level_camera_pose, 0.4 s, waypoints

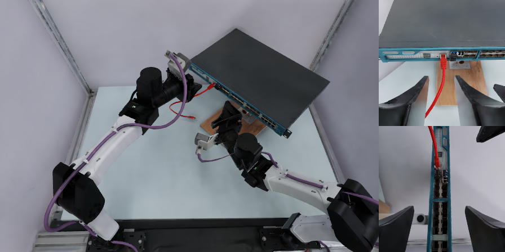R 104 631 490, -40 -3 92, 2 -100 -3, 70. L 2 559 559, 72 9 68, 69 2 -73, 34. Camera 925, -2 83 56, 100 3 0
R526658372460497592502400497070 L500640390572509568569502427034

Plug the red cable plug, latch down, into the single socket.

R526658373460497592503400498070 L501640390572510568569503427035
